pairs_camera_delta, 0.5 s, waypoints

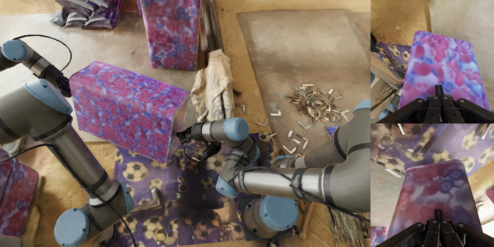R -24 49 945, -64 12 76, -63 48 -61, 0. L -490 -121 1032, 64 62 45, 5 -62 78, 0. Camera 1069, -1 -49 -87

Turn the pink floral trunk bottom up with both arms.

R: position x=+7 y=+5 z=-5 rotation rx=-15.6 ry=+2.6 rz=+18.7 | L: position x=+14 y=+6 z=-6 rotation rx=-16.0 ry=-15.3 rz=-11.3 grip=+1
